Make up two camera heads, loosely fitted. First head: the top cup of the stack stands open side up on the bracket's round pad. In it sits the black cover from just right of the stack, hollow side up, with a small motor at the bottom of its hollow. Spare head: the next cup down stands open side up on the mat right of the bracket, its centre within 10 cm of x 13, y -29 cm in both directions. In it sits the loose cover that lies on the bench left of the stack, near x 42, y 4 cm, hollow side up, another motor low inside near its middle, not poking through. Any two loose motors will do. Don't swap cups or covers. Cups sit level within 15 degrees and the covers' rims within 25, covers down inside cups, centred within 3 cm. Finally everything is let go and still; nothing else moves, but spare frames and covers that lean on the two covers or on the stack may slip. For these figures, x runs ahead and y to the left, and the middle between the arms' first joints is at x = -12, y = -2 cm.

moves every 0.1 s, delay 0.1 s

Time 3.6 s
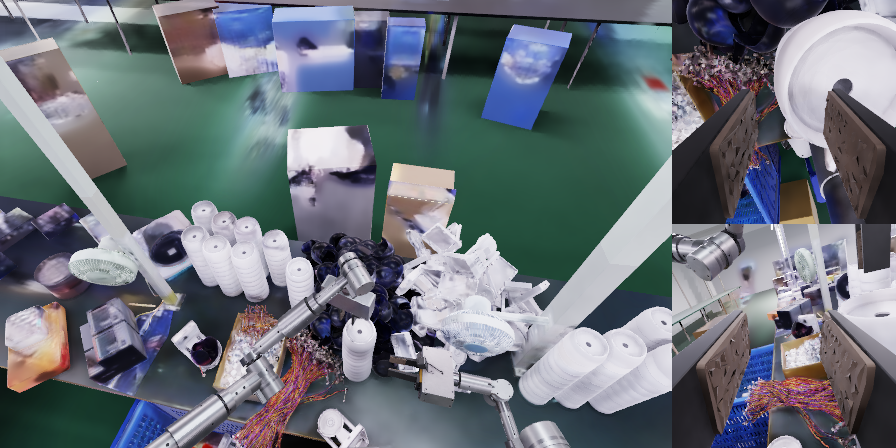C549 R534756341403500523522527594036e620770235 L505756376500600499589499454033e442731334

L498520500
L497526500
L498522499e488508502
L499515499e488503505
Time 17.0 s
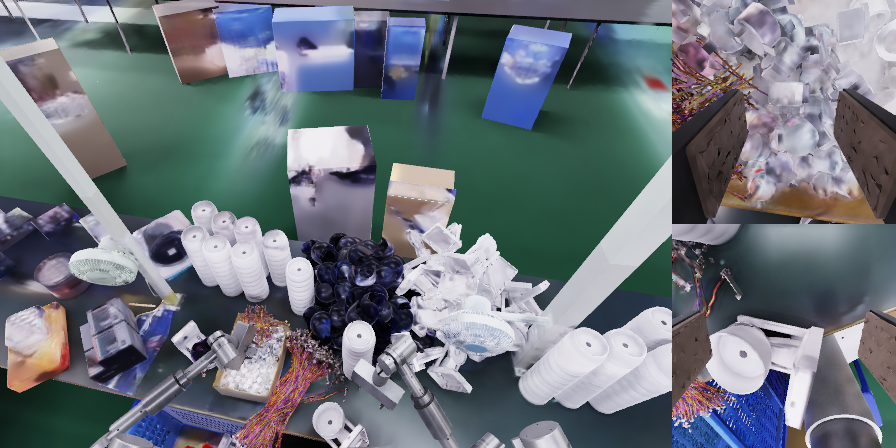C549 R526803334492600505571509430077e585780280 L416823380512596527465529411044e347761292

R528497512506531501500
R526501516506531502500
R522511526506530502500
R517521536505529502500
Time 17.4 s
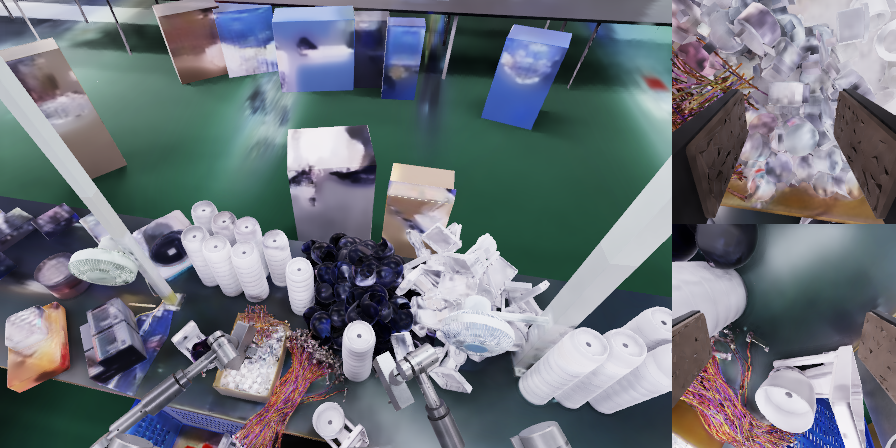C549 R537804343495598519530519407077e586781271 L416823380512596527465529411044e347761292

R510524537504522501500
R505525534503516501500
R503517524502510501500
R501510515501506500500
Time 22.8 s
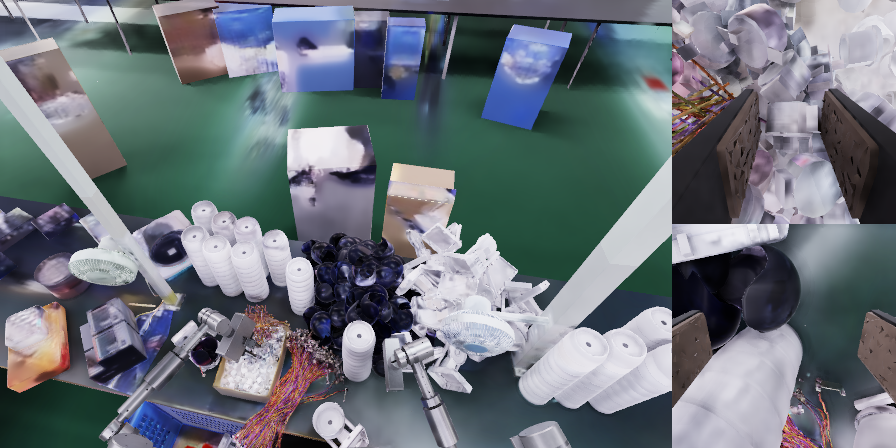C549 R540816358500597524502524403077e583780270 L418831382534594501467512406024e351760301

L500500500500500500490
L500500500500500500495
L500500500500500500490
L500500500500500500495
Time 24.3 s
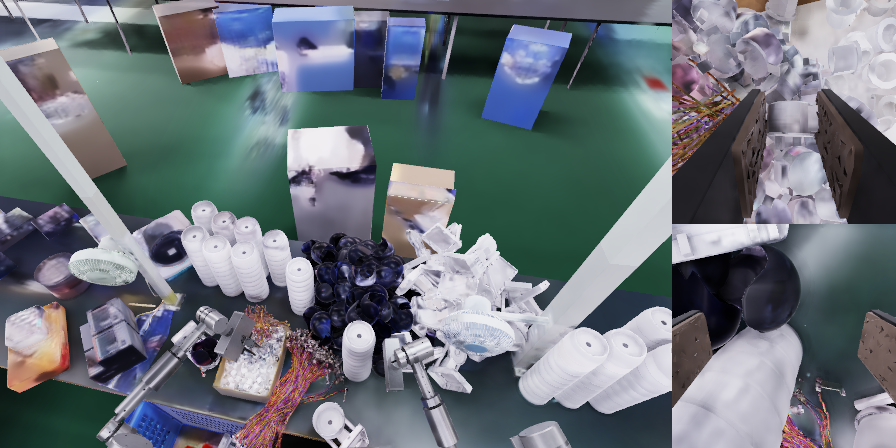C549 R540816358500597524502524403077e583780270 L418823380534594500467512406023e349759301

L499476496
L500484498
L500492499
hold
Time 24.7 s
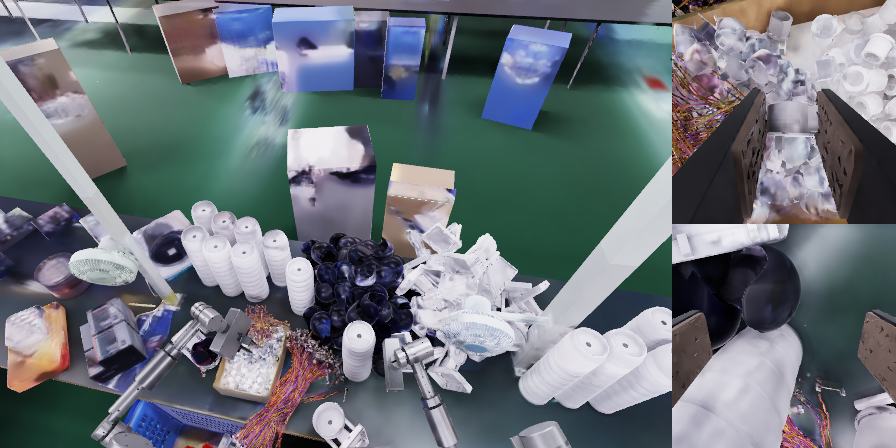C549 R540816358500597524502524403077e583780270 L418816379534594500467512407023e347757301

hold
hold
R500506502
R500511504501499501500
R500522508503499502500
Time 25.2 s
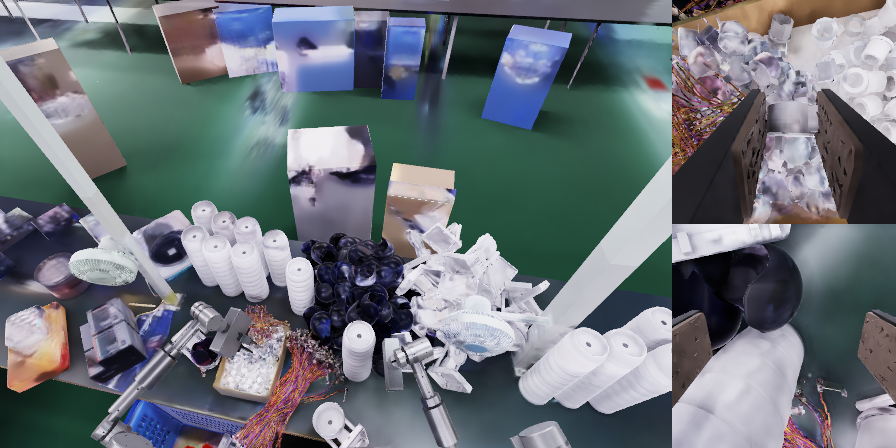C549 R539817360499597525502525403077e584780269 L418816379534594500467512407023e347757301

R500532511503500502500
R501535511502500501500
R499535511
R500525508
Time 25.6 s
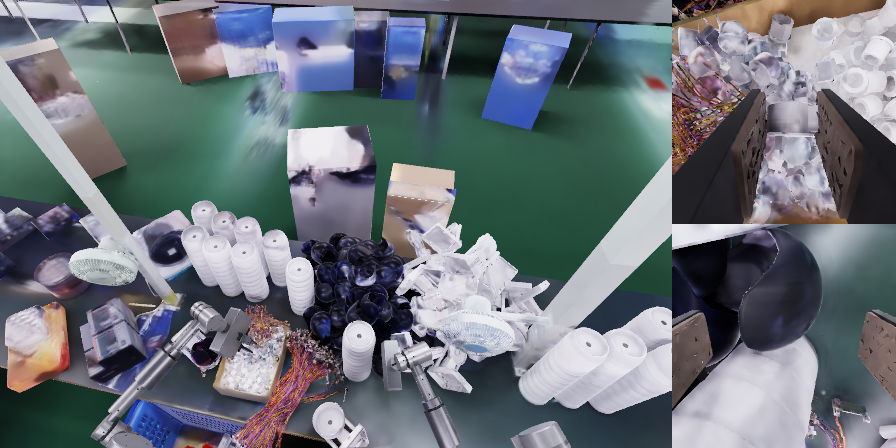C549 R539832365497596528502528404077e586781267 L418816379534594500467512406023e347757301

R500515504501500500500
R500507500498500501460
R500502496495500501460
R501502493491500500460
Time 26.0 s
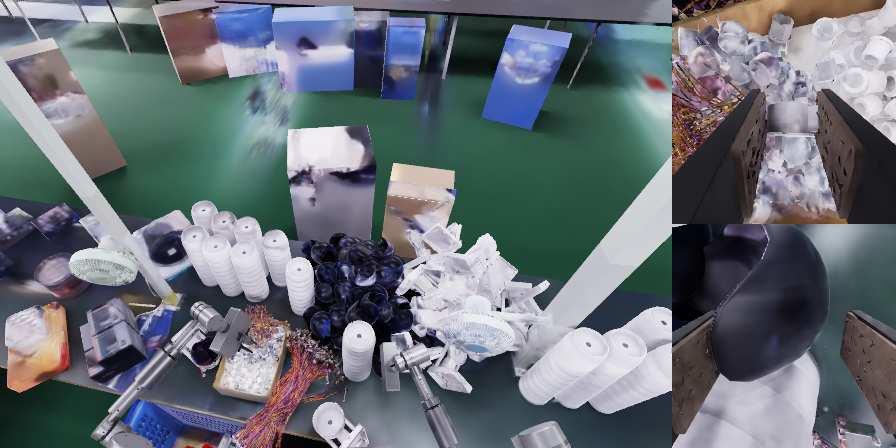C549 R539836365496597525501525403042e586781269 L418816379534594500467512406023e347757301

R500501491487500501460
R500500490486500501474
R499500491486499501494
R500500490486500501500
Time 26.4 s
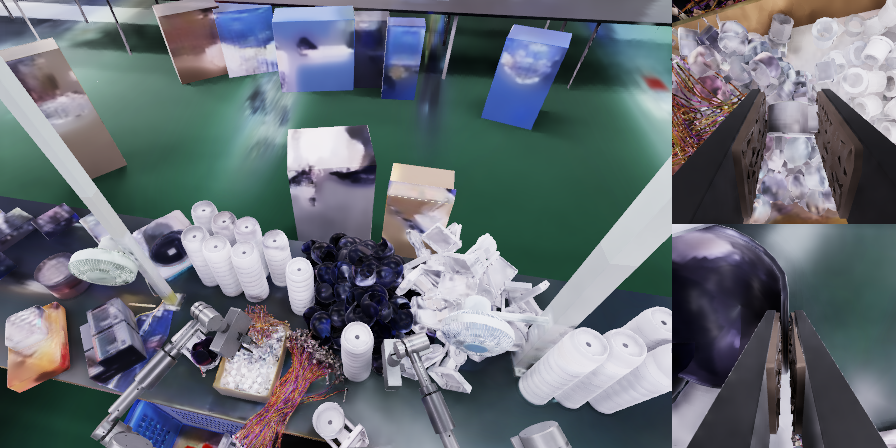C549 R540837360495600504501504400003e583780277 L418816379534594500467512406023e347757301

R500500491487500501500
R500500492488500501500e500497522
R500500492489500501497e500497520
R501500496494500501497
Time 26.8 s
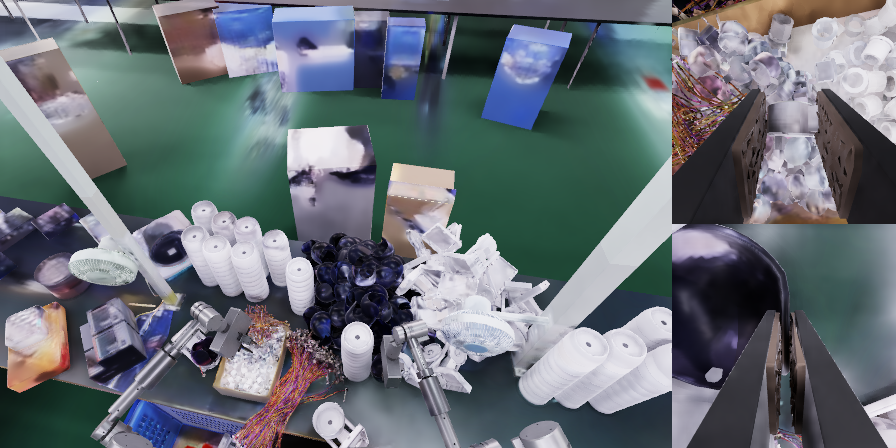C549 R540836358494599487502487401003e581779285 L418816379534594500467512406023e347757301

hold
hold
hold
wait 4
R500496494
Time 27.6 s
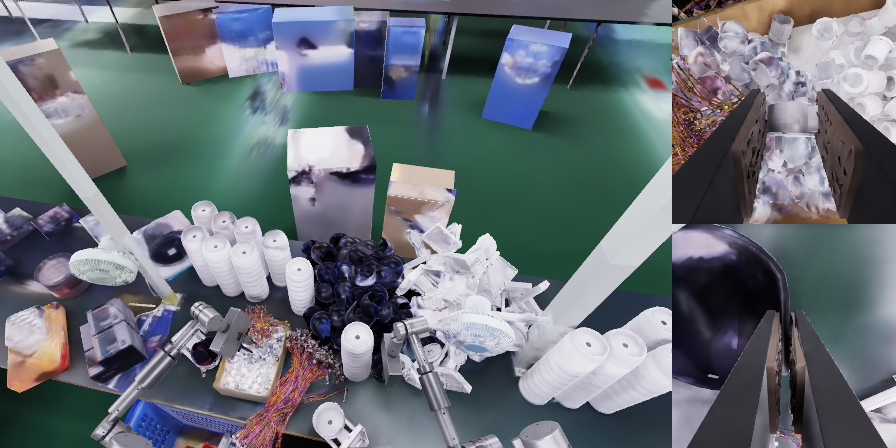C549 R540836358493599486502486401003e581778286 L418816379534594500467512406023e347757301

R500492490
R499485487
R499478486
R500471487
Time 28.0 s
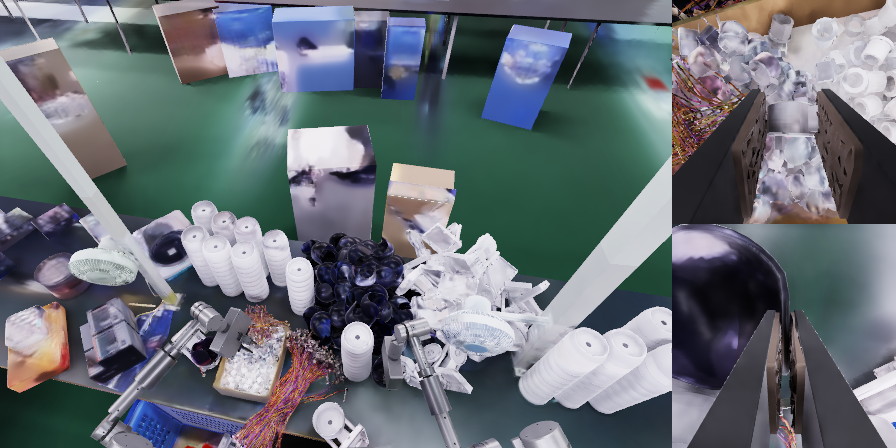C549 R540830352494599485502485401003e581779284 L418816379534594500467512406023e347757301

R500465490
R499458490504500498497
R498452488507500496497
R497456488508499497497
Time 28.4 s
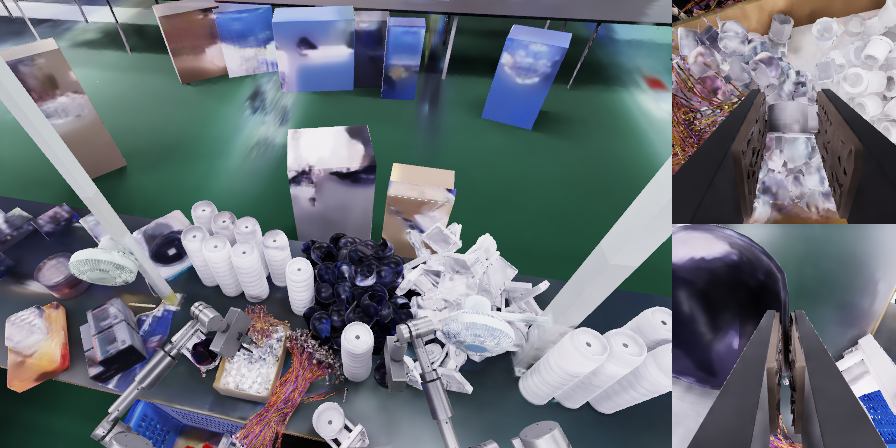C549 R540812346497599489501489401003e580779283 L418816379534594500467512406023e347757301

R498461489509499497497
R499473492507500497497
R498484496504500498497
R499493498
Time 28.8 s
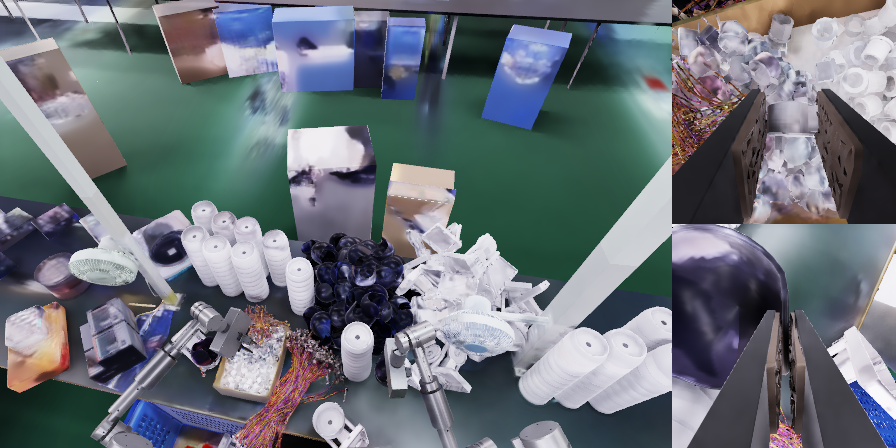C549 R540800342501600499501499400003e579779283 L418816379534594500467512406023e347757301

Re504500503
Re504500503
hold
hold
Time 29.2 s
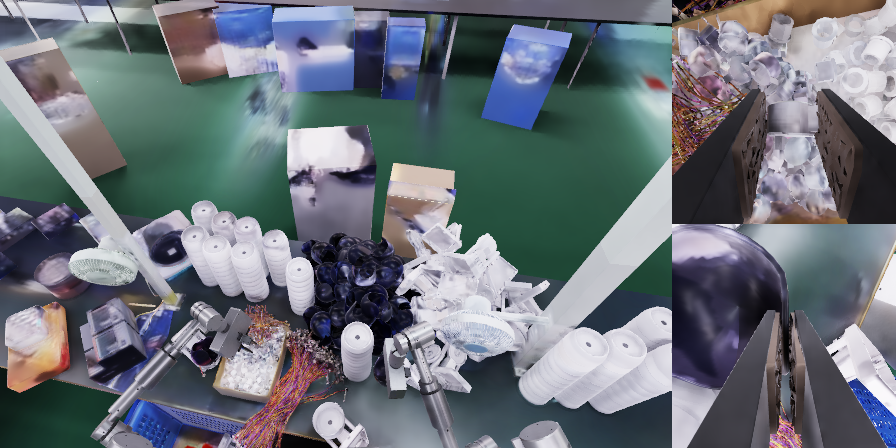C549 R539800342500600500502500400003e580779284 L418816379534594500467512406023e347757301

hold
R498499494500497500497
R495497488500494500497
R490495475501488500497
R486493463501483499497
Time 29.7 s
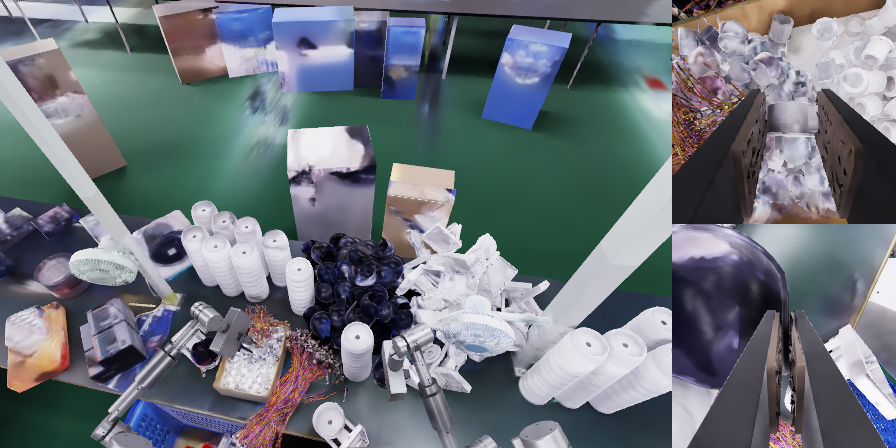C549 R537798337501600501511501401003e580779282 L418816379534594500467512406023e347757301

R479491453501478498497
R473490448502474499497
R461493456502471499497
R451496465502470498497
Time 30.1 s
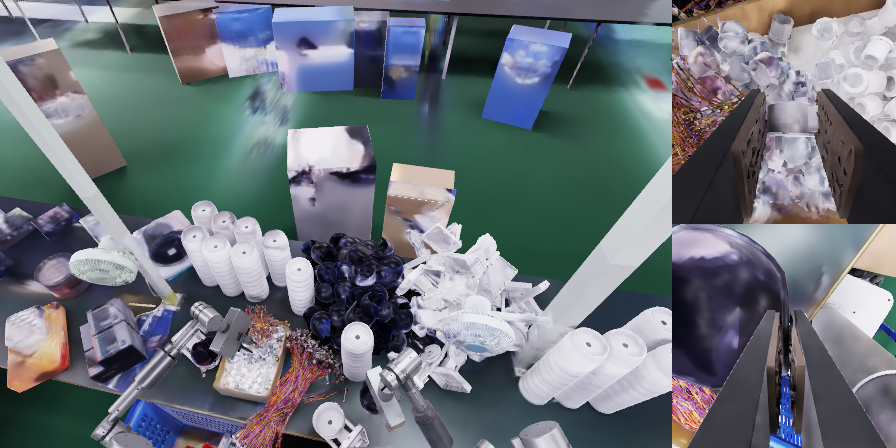C549 R526795316503600503547501412003e579779279 L418816379534594500467512406023e347757301

R447502479502471499497
R447508490502473499497
R456523504502480499497
R465535515501486499497
